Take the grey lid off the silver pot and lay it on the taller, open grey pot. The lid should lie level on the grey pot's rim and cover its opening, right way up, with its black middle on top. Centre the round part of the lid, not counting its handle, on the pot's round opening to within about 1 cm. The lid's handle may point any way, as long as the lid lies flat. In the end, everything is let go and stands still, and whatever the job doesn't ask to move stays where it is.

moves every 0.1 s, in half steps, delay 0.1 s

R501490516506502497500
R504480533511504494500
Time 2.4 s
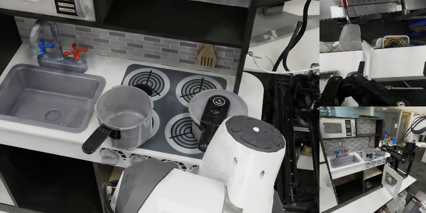C549 R509682314481597488403483520088e492599207

R508456568524506488500
R509436595533510482500
R510420613540512478500
R512414618541514476500
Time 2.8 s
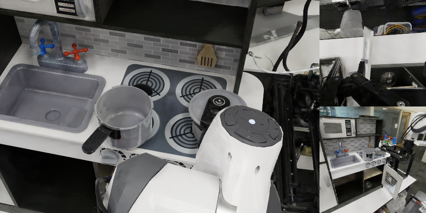C549 R511677324486599501403486520088e491599207

R514414620543514475500
R519414619543514475500
R520416620543516475500
R521418622543516475500
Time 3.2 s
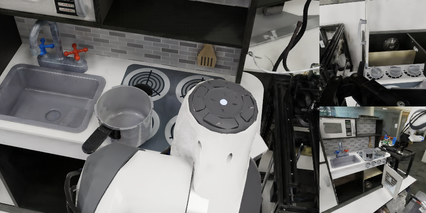C549 R512666340496598521403491523088e490599207

R523418623543516475500
R523420626543516475500
R521428613537514478500
R520436601531512481500
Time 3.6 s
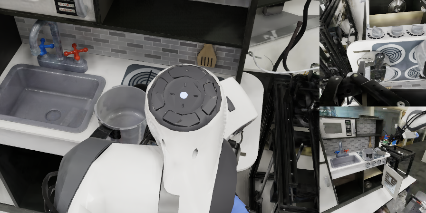C549 R514652359511588546404497529088e488598211

R518458569520510486500
R514474543511508492500
R513486521504506496500
R511490511
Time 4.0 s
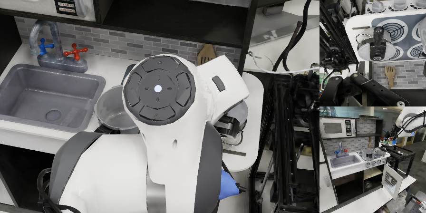C549 R515646369517582554405499532088e487597215

R508492509
R507492507
R506494506
R503498506
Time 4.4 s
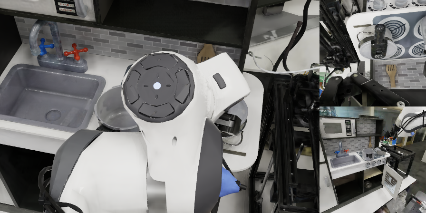C549 R516645369518582555406499533088e486596216

hold
hold
hold
hold
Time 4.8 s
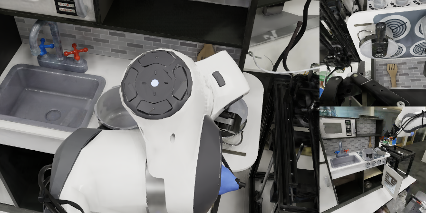C549 R516645370519581555406500534088e486596217

hold
hold
R506510509499498499477
R511520517497498500477
R521544533493498499479
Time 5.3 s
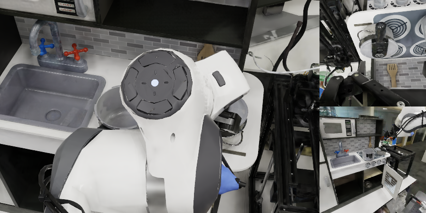C549 R516645371519581555406500534081e486596218

R529562547490498498490
R529562547490498498500
R529570550489498500500
R528576546489498500500
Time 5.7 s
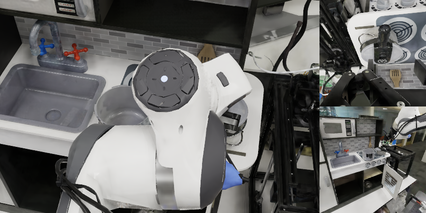C549 R519654375520584551406502534065e488595225

R524570538490498501500
R521572533492496500500
R517566526493496499500
R513560519494496500500
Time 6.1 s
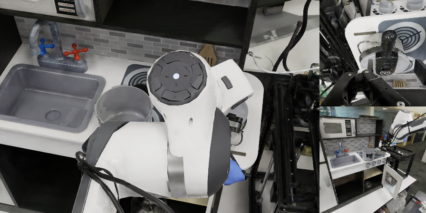C549 R522665381520586547406503534065e490594234

R511552514
R510536507
R508530503
R506526497
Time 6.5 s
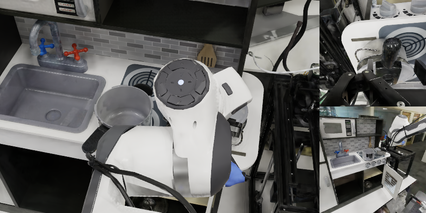C549 R523673384519587545406503533065e491594240

R504524496
R504526493
R503526492
R503526492
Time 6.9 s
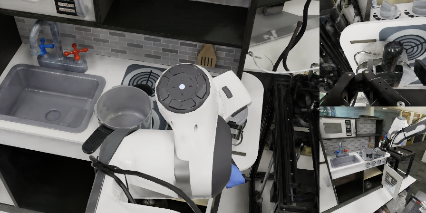C549 R524676384519587545406503533065e492594242

R503524492
R503520492
R503514492
R503508492
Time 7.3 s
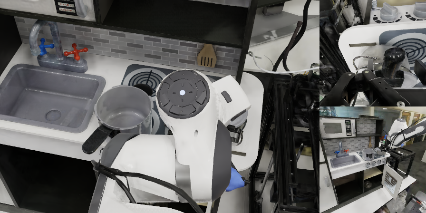C549 R524678385519587545405503532065e492594243

R502506490
R503504489
R502504490
R500502492
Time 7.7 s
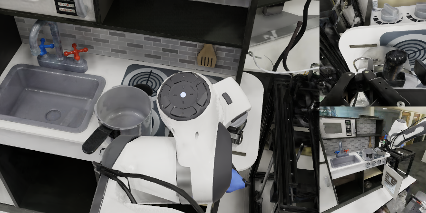C549 R524679384519587545405504532065e492594243

R497498491
R494496494
R494496494
R496496496
